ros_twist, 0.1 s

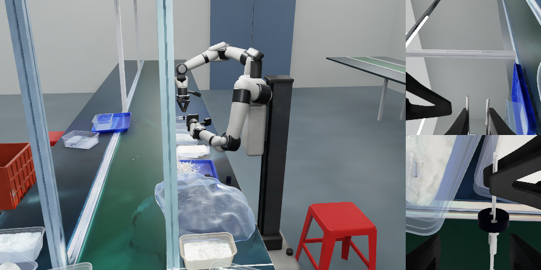R 347 -287 233, -3 15 -99, -14 98 16, 45. L 313 -264 190, 17 -98 7, 2 -7 -100, 13. Camera 449 1797 833, -10 -93 -34, -99 10 0

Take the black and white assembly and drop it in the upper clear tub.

right_twist: {linear: {x: -0.006, y: 0.013, z: 0.003}, angular: {x: 0.01, y: 0.01, z: 0.02}}
right_gripper: {position: 0.046}
left_twist: {linear: {x: -0.001, y: -0.014, z: 0.003}, angular: {x: -0.03, y: -0.03, z: 0.00}}
left_gripper: {position: 0.007}
